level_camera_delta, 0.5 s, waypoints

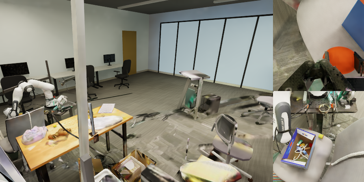R -1784 1289 1988, 27 93 23, 44 10 -89, 45. Camera 1003, 0 34 94, 100 0 0

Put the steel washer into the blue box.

R501505496499505499519
